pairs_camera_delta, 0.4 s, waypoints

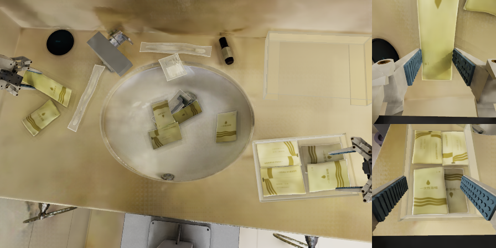R 348 110 646, -53 22 82, -7 -97 22, 75. L -447 -131 809, 22 1 98, -45 89 10, 44. Camera 743, -9 -23 -97

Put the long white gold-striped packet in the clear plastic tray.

R: position x=-113 y=-17 z=-7 rotation rx=+7.5 ry=-1.5 rz=+0.2 grip=+1 | L: position x=+43 y=+40 z=-64 rotation rx=+6.8 ry=-3.6 rz=-10.3 grip=-12
